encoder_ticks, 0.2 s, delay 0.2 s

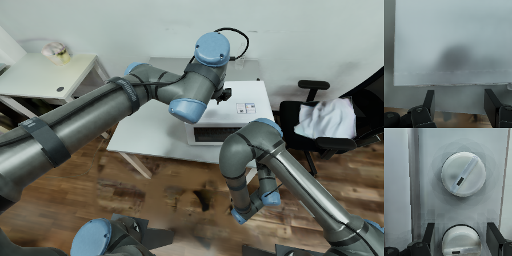R joints -47 -173 -122 116 54 -2, 542 -229 119, 99 11 0, 11 -99 2, 51. L joints -111 -93 -102 -55 100 -26, 509 37 436, 37 3 -93, 10 -100 0, 50. Camera 68 3 919, 53 15 -83, 16 -98 -8
1509,75,658,3368,2662,2021,51,785,993,885,1419,3183,1754,50

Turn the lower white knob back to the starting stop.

1514,67,666,3368,2651,2028,52,785,993,885,1419,3183,1754,50
